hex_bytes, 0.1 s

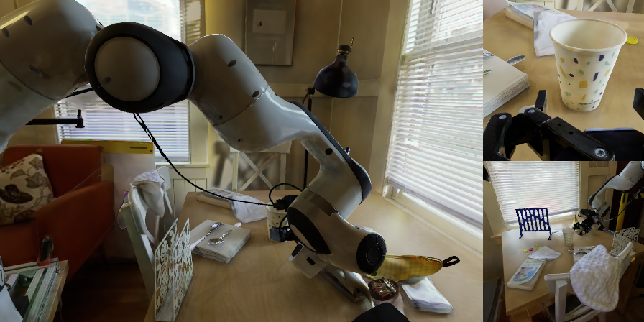R 141 368 725, -25 33 91, 96 0 27, 88. Camera 440, 0 23 97, 100 -2 0

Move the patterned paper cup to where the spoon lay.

80A80084A800800800005
